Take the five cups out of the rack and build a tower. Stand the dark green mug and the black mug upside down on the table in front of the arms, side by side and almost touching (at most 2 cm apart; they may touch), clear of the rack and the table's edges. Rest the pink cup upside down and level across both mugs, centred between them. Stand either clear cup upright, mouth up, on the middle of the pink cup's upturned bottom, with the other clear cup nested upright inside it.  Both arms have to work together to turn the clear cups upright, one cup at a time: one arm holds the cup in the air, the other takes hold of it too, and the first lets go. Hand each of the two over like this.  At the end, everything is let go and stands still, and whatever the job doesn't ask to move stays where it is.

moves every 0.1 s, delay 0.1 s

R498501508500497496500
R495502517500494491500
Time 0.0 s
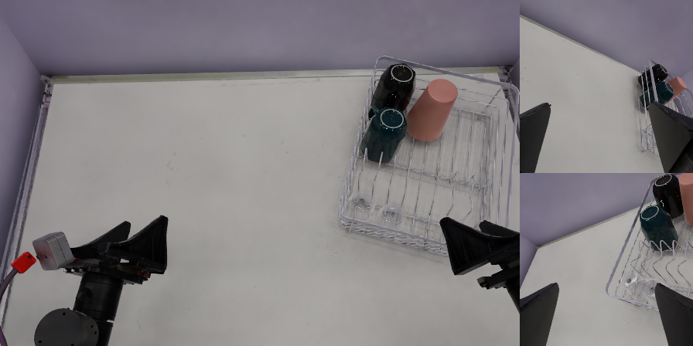C564 R574656307478506597583554516089 L454669313513496599577438487088

R493508534497491485500
R493509547496489481500
R493508559495486477500
R493502566496484475500
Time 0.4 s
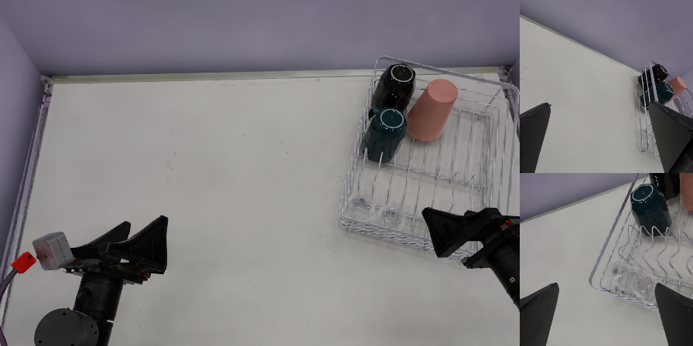C564 R572667317472524593588546514089 L454669313513496599577438487088

R493499570496483474500
R494502571495482473500
R493504569493481473500
R492508566491481474500
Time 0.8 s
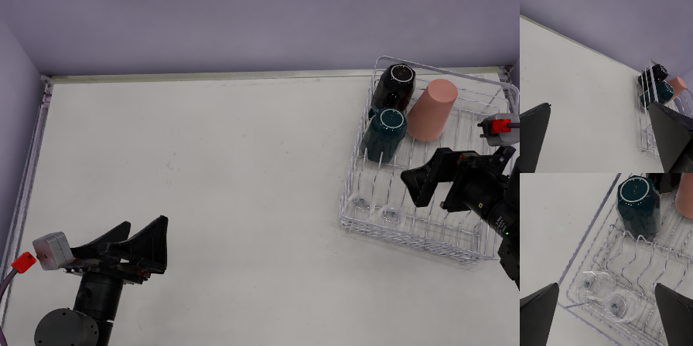C564 R570675339468545583594528521089 L454669313513496599577438487088

R490511562489481475500
R489513558488482477500
R491508549490485480500
R493504542493488484500
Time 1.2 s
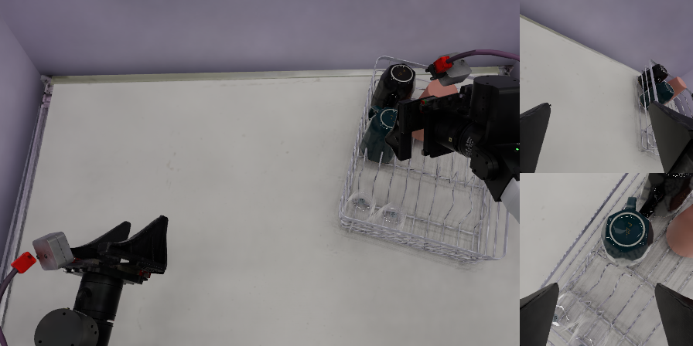C564 R567681362467562571593510535089 L454669313513496599577438487088

R494498530496491488500
R494492526500494492500
R495489515501496495500
R496489507502497497500
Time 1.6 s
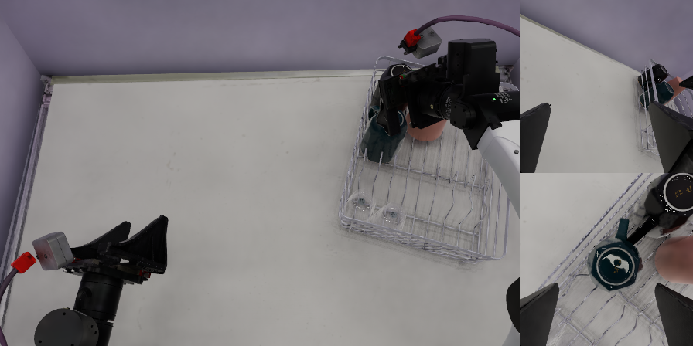C564 R566684374468569565591503542089 L454669313513496599577438487088

R497489501502498498500
R497488501502498499500
R497488501
R497487502503499499500
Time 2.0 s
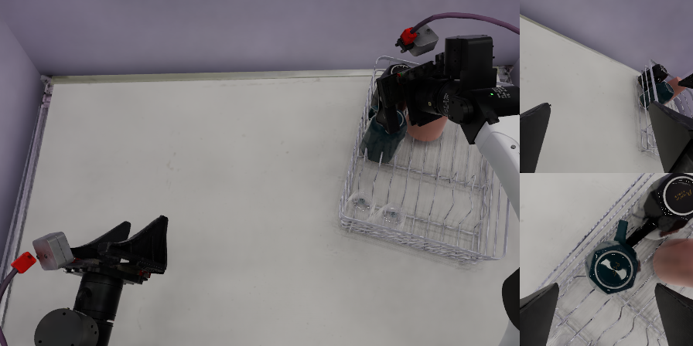C564 R566684374468570564590502543089 L454669313513496599577438487088

R496489502503499499500
R497492501
R498495500
R501497500
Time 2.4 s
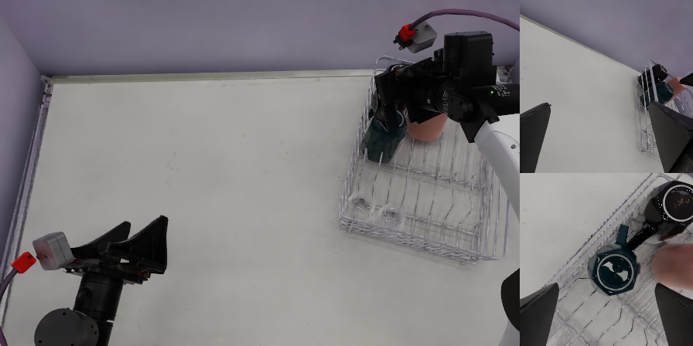C564 R564682375468569565590500544089 L454669313513496599577438487088

R502497500
R501497500
R501497500
R501498500
R501498500
R501498500
R501498500
hold
R501498500
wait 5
R500504504
R500509508502500500500
R501520512
R502532515
R503544514499500499500
R504552512497500499500
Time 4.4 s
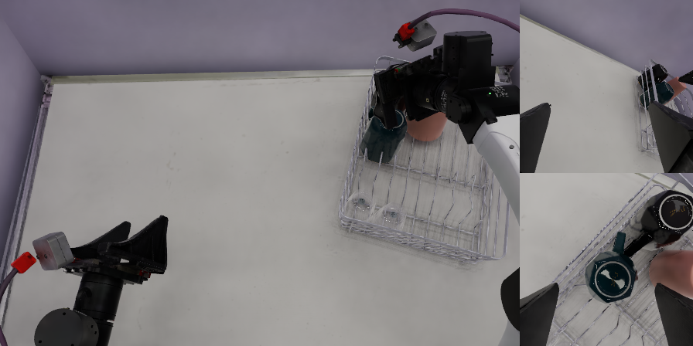C564 R564682377468567567590499544089 L454669313513496599577438487088

R504553511496500499500
R504552508497500499500
R504550506
R505548504
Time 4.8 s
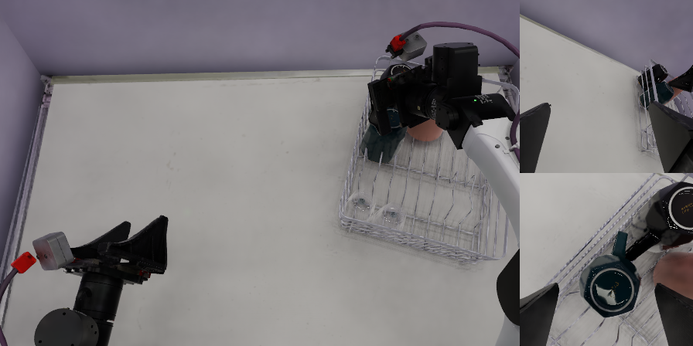C564 R564692378468568566590499544089 L454669313513496599577438487088

R505547502497500500500
R505547500495500500500
R505540499495500500500
R504533499496500500500
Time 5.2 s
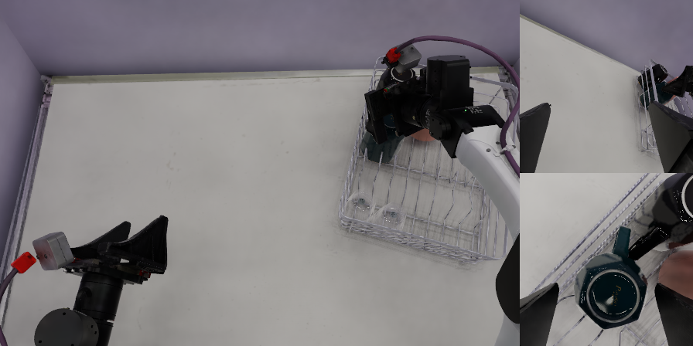C564 R564699378468568566590499544089 L454669313513496599577438487088

R504527499496500500500
R503524499497500500500
R503524499496500500500
R503524499496500500500
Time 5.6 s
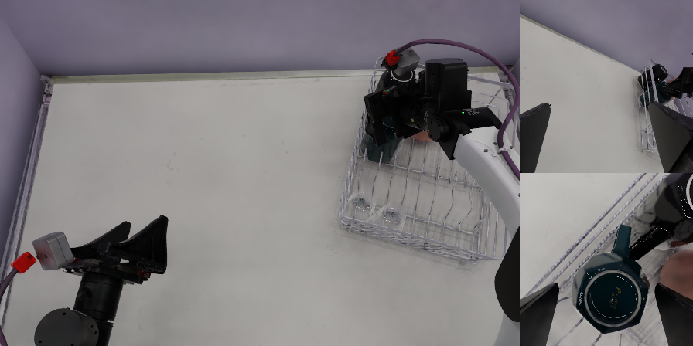C564 R564701379468568566590499544089 L454669313513496599577438487088

R503523498496500500500
R503518497497500500500
R501508498
R499498501
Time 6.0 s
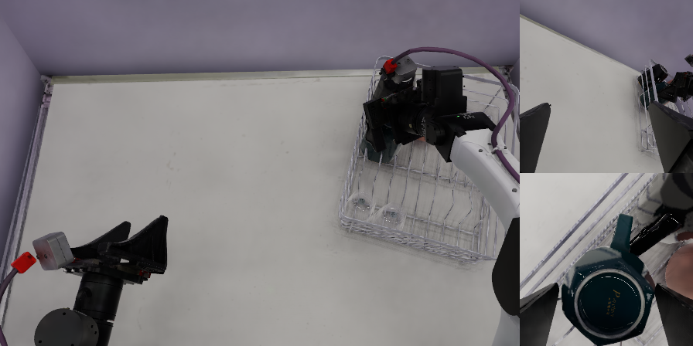C564 R566708378469571563590500544089 L454669313513496599577438487088

R498494502
R498495501
R499496501
R499496501
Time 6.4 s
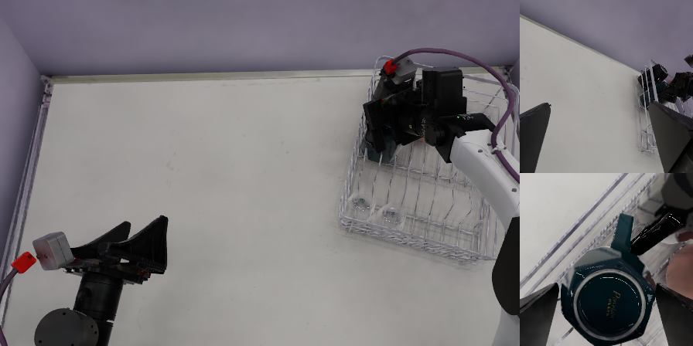C564 R565708378469571563590500544089 L454669313513496599577438487088

R499496501
R499496501
R499496501
R499496501
R500496501
R500496501
R499496501
R499497501
R500496501
R500497501
R500497500
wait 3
R500499499500500500460
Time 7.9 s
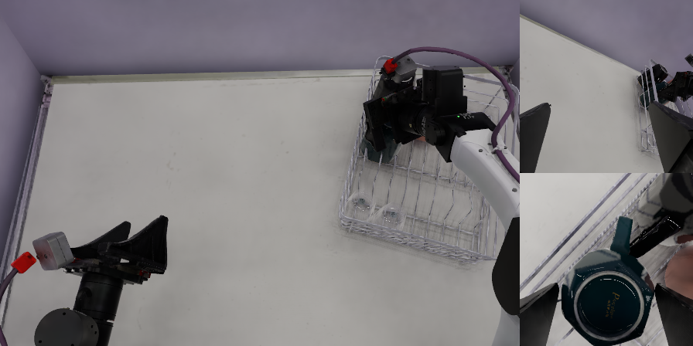C564 R565707378469570564590500544089 L454669313513496599577438487088

R500499499500500500460
R500499499500500500460
R499499499500500500460
R499499499500500500460
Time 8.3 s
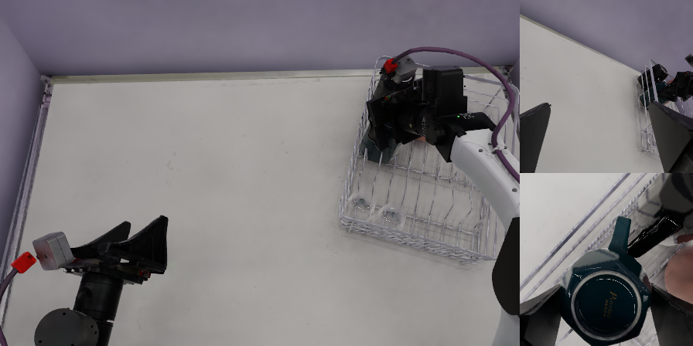C564 R565707378469570564590500544076 L454669313513496599577438487088

R499499499500500500460
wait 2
R501495498497500500490
R501490496495500499490
R502478495495500499490
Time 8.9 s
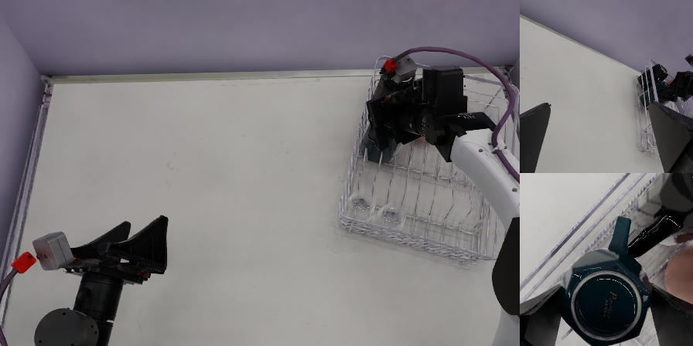C564 R566707378469571563590500544076 L454669313513496599577438487088

R501468497496500500490
R502462495496500500490
R501457492496500500490
R500448491497501500490
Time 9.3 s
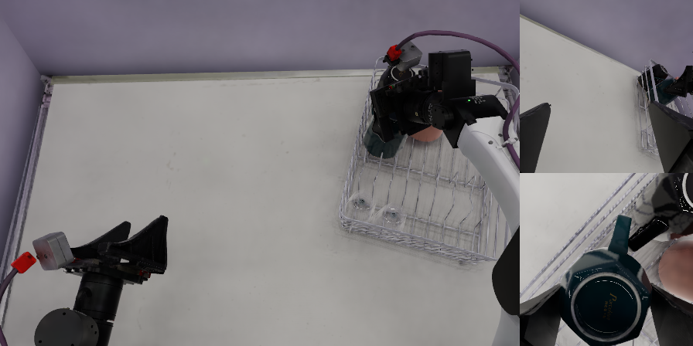C564 R566697377469573561590501544076 L454669313513496599577438487088

R500441490
R495436486502502501490
R491436484506502501490
R480459469505501501490
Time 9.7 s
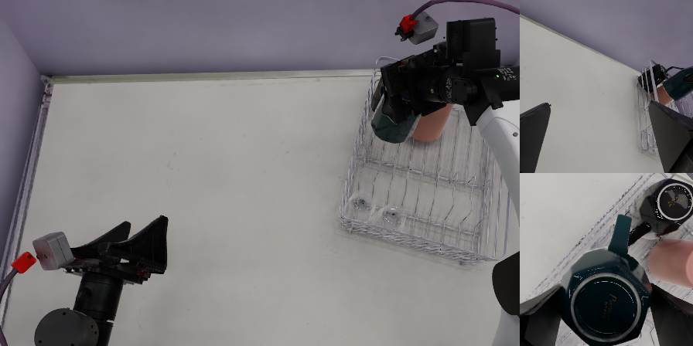C564 R566679375469573561590501544076 L454669313513496599577438487088

R467466455506500502490
R444472456509494503490
R427478466510490504490
R417485486512488505490
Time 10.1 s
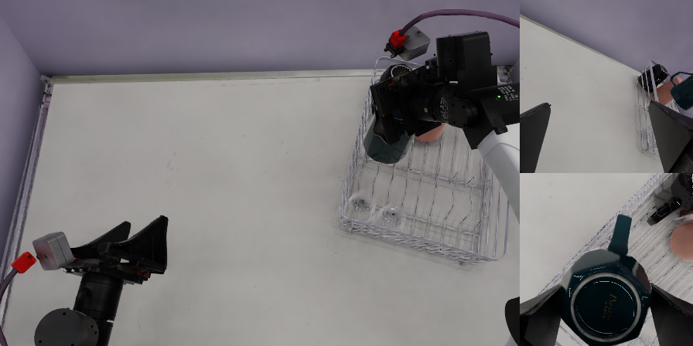C564 R556673359467574558588501548076 L454669313513496599577438487088

R414497497511487506490
R416504498509488505490
R417506500508488505490
R415509502508488505490
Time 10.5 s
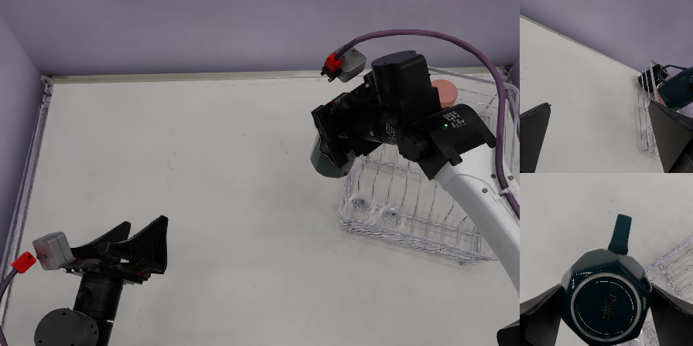C564 R530671351454570555577501563076 L454669313513496599577438487088

R413512504508488505490
R416512505508491505490
R419508505509493506490
R427512505508497506490
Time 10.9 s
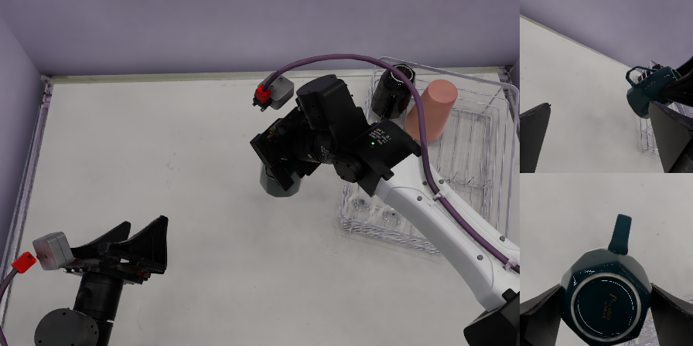C564 R507680345447571546566501575076 L454669313513496599577438487088

R434518504507499505490
R441527503505502504490
R445533502504503503490
R448535502504504503490
